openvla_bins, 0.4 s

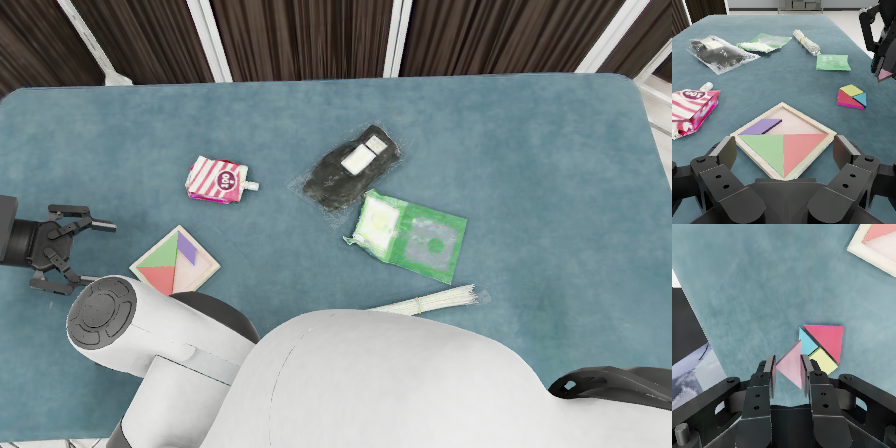R -207 214 725, 2 41 91, 26 -88 39, 22. L -384 50 785, 90 16 42, 1 93 -38, 85. Camera 833, 0 -37 -93

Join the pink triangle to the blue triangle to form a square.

128 129 128 127 127 128 0 128 128 128 128 128 128 255
